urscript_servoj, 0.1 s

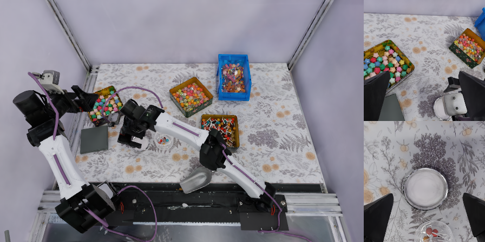R joints 61 149 146 -53 -12 -21, 269 235 84, 9 58 -81, 100 -9 4, 98. L joints 36 63 65 -22 52 1, 318 377 323, 93 -29 -22, -23 -94 26, 98. Camera -157 3 960, 50 2 -87, 1 -100 -2
servoj([1.0661, 2.5918, 2.5497, -0.9276, -0.2017, -0.3614]) # right
rq_move(3) # right
servoj([0.6252, 1.0910, 1.1264, -0.3882, 0.9125, 0.0127]) # left
rq_move(1) # left

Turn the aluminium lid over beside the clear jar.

servoj([1.0592, 2.6536, 2.4982, -0.8990, -0.2101, -0.3648]) # right
rq_move(2) # right
